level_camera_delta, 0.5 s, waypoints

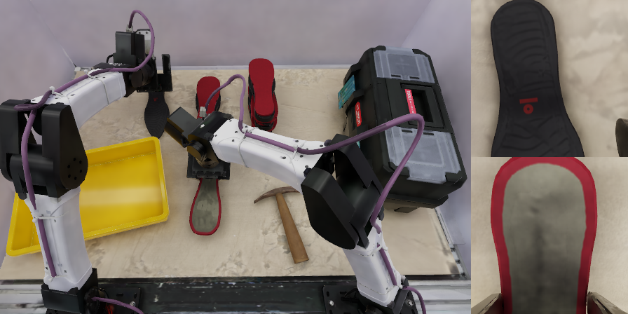R -69 641 300, -5 95 32, 100 6 -3, 51. L -256 600 591, -6 65 76, 100 3 6, 89. Camera 694, 0 87 49, 100 0 0

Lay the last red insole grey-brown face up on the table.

R510529503503502493460 L492512518491489496501
